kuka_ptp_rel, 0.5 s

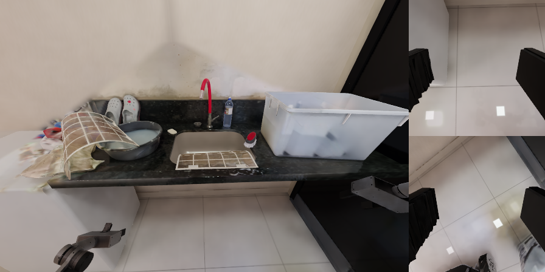R joints 94 -47 -34 -97 55 95 25, 571 -646 -47, 45 -2 -89, -47 -86 -22, 72. L joints 69 101 -103 -81 12 44 -17, 591 455 -327, 60 1 -80, 1 -100 -1, 72. Base. Camera 207 -1 477, 87 -2 -50, -2 -100 1

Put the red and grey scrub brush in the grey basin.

R: PTP_REL {A1 -11.97, A2 21.10, A3 11.55, A4 -8.84, A5 21.35, A6 21.48, A7 16.60}
